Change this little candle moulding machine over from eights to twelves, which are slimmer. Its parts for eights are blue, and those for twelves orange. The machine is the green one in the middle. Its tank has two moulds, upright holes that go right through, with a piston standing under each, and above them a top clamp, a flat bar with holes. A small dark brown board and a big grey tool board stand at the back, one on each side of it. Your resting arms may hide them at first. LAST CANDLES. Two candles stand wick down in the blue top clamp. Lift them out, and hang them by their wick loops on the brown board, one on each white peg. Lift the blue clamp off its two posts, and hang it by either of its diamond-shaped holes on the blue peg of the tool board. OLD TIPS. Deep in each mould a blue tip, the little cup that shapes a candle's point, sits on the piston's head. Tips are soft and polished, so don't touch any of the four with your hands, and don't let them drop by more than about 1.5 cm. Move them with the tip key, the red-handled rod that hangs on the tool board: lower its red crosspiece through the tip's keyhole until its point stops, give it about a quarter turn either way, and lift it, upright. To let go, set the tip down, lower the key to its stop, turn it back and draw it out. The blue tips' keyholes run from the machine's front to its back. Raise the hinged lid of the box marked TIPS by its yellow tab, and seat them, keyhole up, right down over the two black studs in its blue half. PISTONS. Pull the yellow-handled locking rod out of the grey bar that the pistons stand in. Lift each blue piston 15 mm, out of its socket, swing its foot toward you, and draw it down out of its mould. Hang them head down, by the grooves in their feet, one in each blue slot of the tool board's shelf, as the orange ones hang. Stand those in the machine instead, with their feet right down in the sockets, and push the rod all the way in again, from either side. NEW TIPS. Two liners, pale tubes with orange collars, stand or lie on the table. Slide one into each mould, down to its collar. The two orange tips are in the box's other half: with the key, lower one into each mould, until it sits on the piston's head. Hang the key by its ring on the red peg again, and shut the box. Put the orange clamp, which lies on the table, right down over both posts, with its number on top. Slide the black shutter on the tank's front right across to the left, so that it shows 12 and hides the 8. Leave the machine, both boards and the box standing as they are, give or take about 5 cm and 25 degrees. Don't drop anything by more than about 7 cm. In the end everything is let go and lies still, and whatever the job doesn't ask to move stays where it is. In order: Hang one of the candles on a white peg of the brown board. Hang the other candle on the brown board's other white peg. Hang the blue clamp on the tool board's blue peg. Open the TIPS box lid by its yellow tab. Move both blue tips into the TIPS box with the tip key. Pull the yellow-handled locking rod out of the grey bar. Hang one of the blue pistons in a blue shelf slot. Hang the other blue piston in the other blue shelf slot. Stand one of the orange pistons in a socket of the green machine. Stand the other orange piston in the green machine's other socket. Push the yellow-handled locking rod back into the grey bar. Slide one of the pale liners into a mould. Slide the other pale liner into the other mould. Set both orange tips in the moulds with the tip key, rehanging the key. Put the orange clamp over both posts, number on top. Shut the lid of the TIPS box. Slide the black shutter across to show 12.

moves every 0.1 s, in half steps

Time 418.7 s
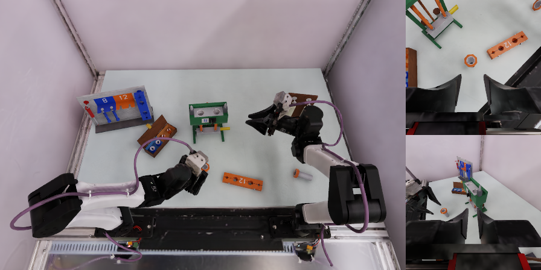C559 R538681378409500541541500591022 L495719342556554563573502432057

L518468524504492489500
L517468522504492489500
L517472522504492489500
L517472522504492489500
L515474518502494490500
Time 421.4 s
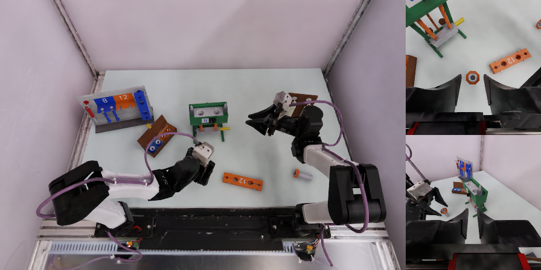C559 R538681378409500541541500591022 L502719351554550568579500438057

L504500499500506500500
L502502498500506500500
hold
hold
L500502498
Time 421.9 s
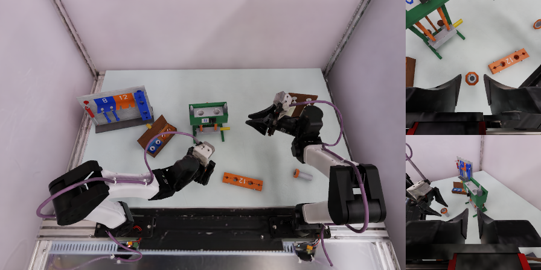C559 R538681378409500541541500591022 L502719351556550567577499436057

L498504498
L498504498
L498504498
L496504499500500502460
L496504499500500502460
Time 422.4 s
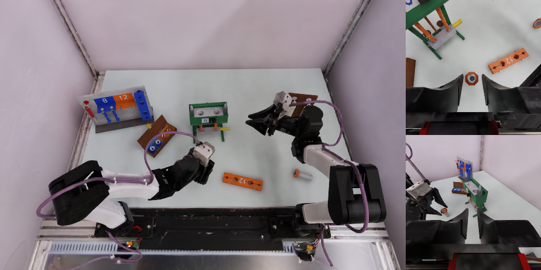C559 R538681378409500541541500591022 L503719351556549566577499436040

L496504499500500502460
L496504499498500502468
L498504498498500502468
L498504498498500502468
L496504499
L496504499
L498504498
L498504498
L498484498498498500490
L498462498
L500444498
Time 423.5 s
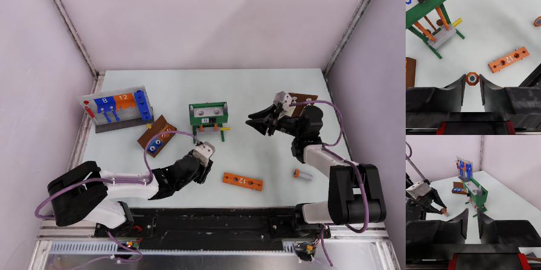C559 R538681378409500541541500591022 L502719351555551566576500436034

L504424497500502498490
L508434501
L506456501
L502478500
L502486502
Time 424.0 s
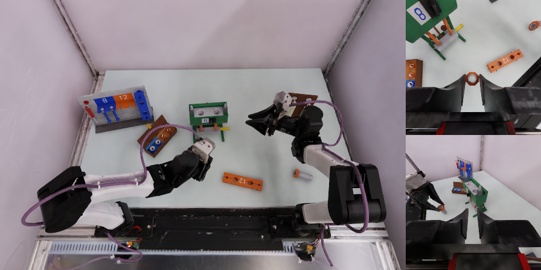C559 R538681378409500541541500591022 L501712350555552565576501435034

L507480503
L511476504503500493490
L511474504503500493490
L511476504503500493490
L507482503503500493490
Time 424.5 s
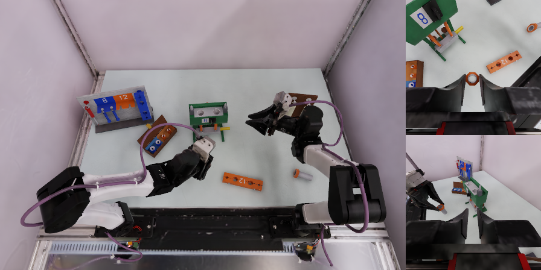C559 R538681378409500541541500591022 L502710351556551566576500435034

L502492500
hold
hold
hold
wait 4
L500504500
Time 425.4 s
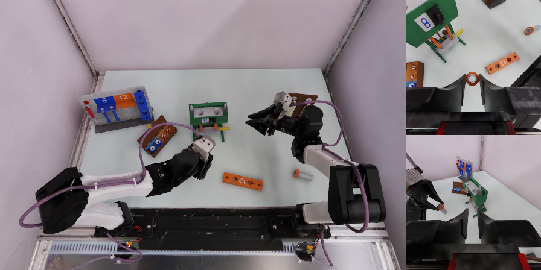C559 R538681378409500541541500591022 L503708351556550566576499435034

L500506498
L498506498
L498508498
L498508498
L503468522
L511428545500502502490
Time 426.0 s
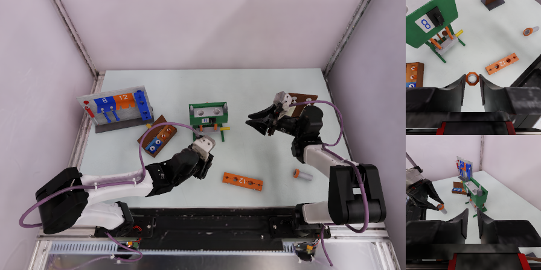C559 R538681378409500541541500591022 L503708351557549566576499435034

L516392568500504502490
L522368580502506502490
L519382574499510508490
L514406567494512515490
L514424569492514517490
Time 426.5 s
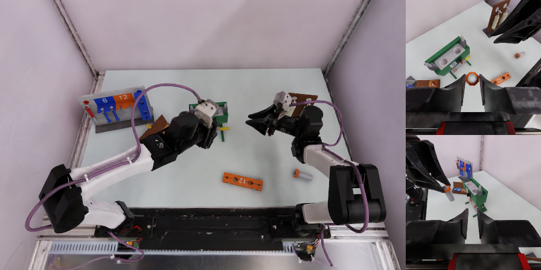C559 R538681378409500541541500591022 L507680369559543568576498436034

L515428573492514517490
L519434584492516515490
L522438590492516513490
L521454586492516513490
L519472572492514511490
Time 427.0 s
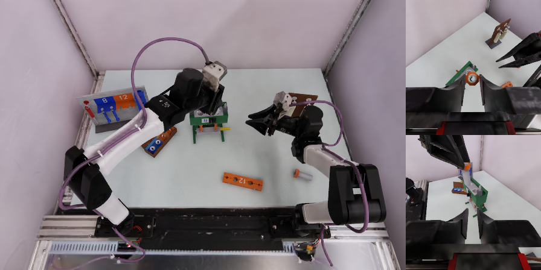C559 R538681378409500541541500591022 L511665387560545566574500433034

L516488552492514511490
L510500527493512509490
L504520512495510509490
L500532502495508507490
L501538504497506505490
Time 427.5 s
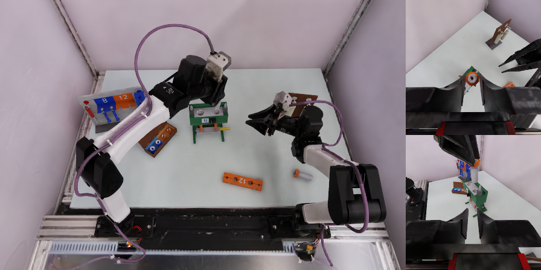C559 R538681378409500541541500591022 L514664394562548562570501429034

L501538506497504505490
L499538506
L501528508
L501528508
L501530506
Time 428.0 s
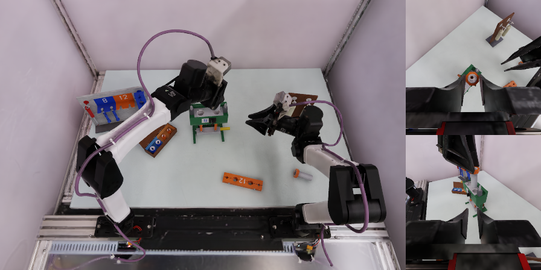C559 R538681378409500541541500591022 L514669394562550561570501429034

L501528506
L501526506
L501516506
L501508506
L501504506
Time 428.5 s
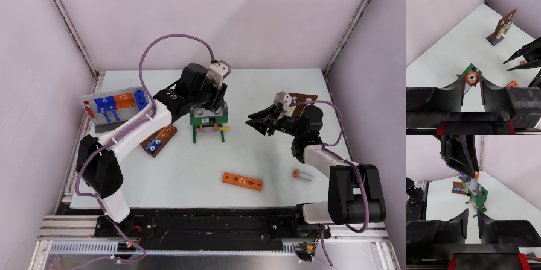C559 R538681378409500541541500591022 L514672394562550561570501429034

L499504504
L499506504
L499506504
L498506502
L500506500
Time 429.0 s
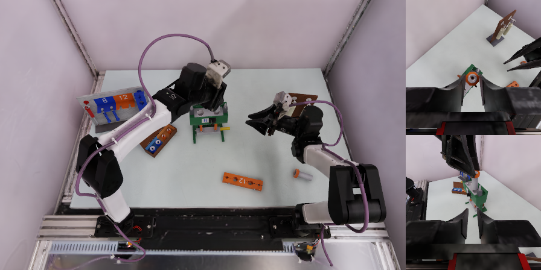C559 R538681378409500541541500591022 L513672395562549561570501428034

L502506500
L502506500
L500506500
L502506500
L500506500
L500506500
L500504500
hold
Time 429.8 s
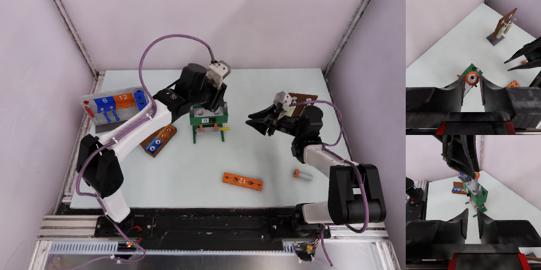C559 R538681378409500541541500591022 L514673395562550560569501428034

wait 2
L500502502
L501506504
L501506504
L501504504
hold
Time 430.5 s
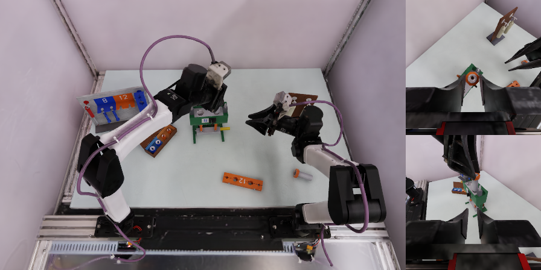C559 R538681378409500541541500591022 L514674395562550560569501428034

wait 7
L500500500
L498500502
hold
hold
L500506500
L502512500
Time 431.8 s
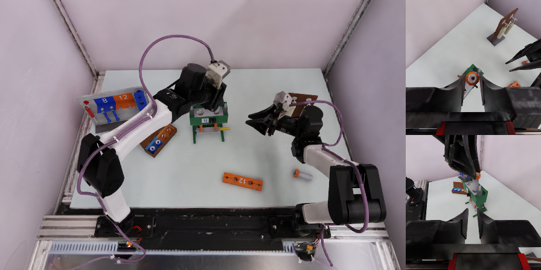C559 R538681378409500541541500591022 L513674396562550561570501428034

L502516498
L502520498
L502516498
L500508498
L498508498
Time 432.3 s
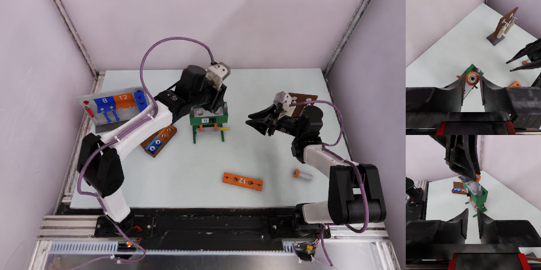C559 R538681378409500541541500591022 L514675395563549560569501428034

L498508498
L498508498
L498508498
L498508498
L498508498
L498508498
L497508496
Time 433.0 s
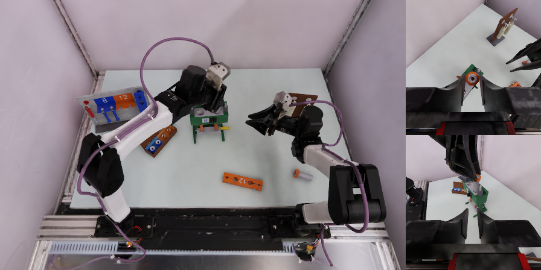C559 R538681378409500541541500591022 L514675396563549561569501428034

L497508496
L495508497
L496508499
L498506498
L498506498
L497508496
L496506499
L498506498
L498506498
L497506496
L498506498
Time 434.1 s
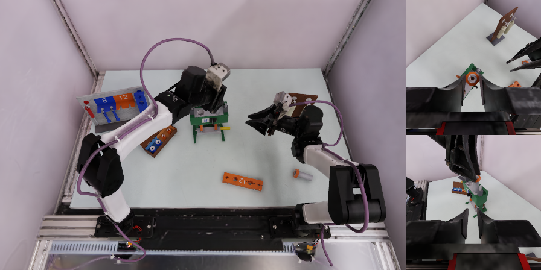C559 R538681378409500541541500591022 L514676395563549560569501428034

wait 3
L498506500
L500512502
L500518502
L500522502498498498490
L500530502
L500530502
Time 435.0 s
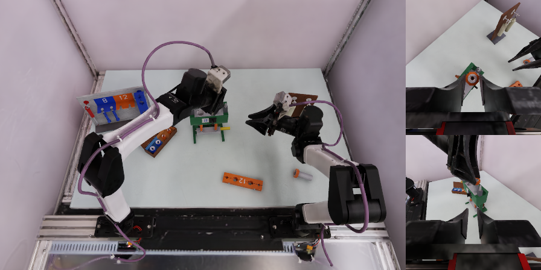C559 R538681378409500541541500591022 L514679395563550560569501427034

L500530502
L502530502
L502528502
L502526502
L502524502
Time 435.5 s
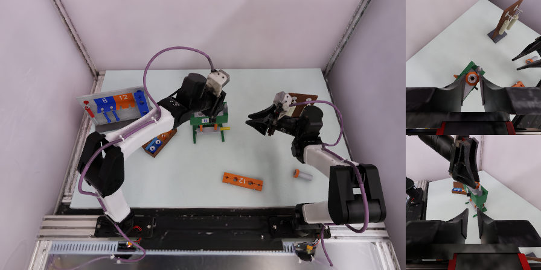C559 R538681378409500541541500591022 L514683395563550560569500428034

L502530502
L502534502
L502540502
L502538502
L502534502
